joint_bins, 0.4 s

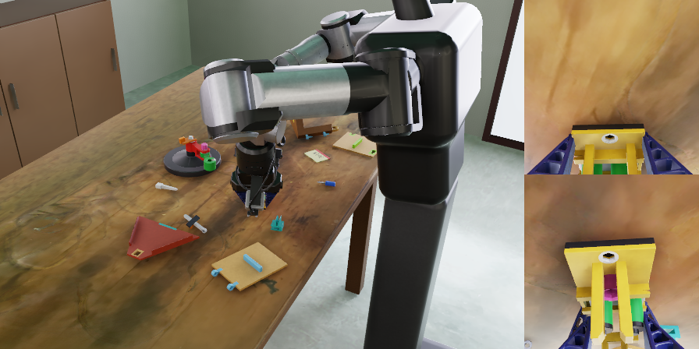R joints -80 -31 78 -77 -106 56 29, 323 96 34, -20 45 -87, -91 -41 0, 36. L joints -82 69 -98 -123 66 43 -108, 312 125 14, 12 -22 -97, 91 42 1, 48. Camera -241 1130 788, 40 -76 -51, -88 -47 0

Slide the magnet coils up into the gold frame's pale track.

127 132 126 137 126 131 123 0 128 128 128 128 128 128 128 8
